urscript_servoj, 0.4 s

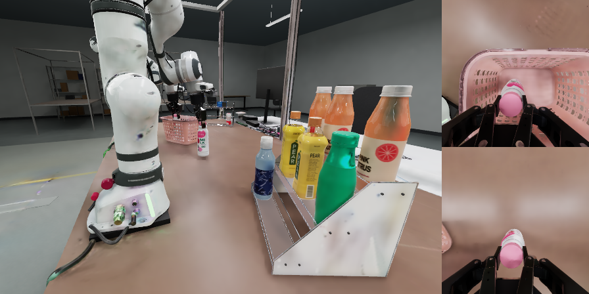R joints 11 1 43 -136 -13 141 62, 319 -114 186, 16 1 -99, 3 -100 -1, 42. L joints -16 -35 -37 -166 -17 138 -67, 256 308 178, 13 8 -99, 56 -83 0, 42. Camera 19 -1100 377, 37 88 -29, 92 -38 0
servoj([0.1833, 0.0139, 0.7582, -2.3696, -0.2230, 2.4548, 1.0888]) # right
rq_move(132) # right
servoj([-0.2756, -0.6029, -0.6475, -2.8988, -0.2945, 2.4134, -1.1710]) # left
rq_move(132) # left

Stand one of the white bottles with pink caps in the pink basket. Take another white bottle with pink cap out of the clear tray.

servoj([0.1824, 0.0418, 0.7584, -2.3752, -0.2672, 2.4798, 1.1259]) # right
rq_move(250) # right
servoj([-0.2769, -0.6078, -0.6461, -2.8956, -0.2997, 2.4073, -1.1664]) # left
rq_move(250) # left
